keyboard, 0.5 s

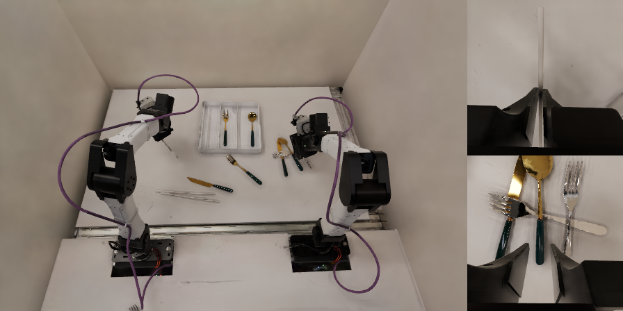R 275 896 554, -22 85 47, 91 1 41, 30. L -291 846 604, -41 78 47, 75 0 66, 5. Camera 954, 1 86 52, 100 -1 0

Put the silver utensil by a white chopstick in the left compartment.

R> x1 L> d60 w39 e13 x5
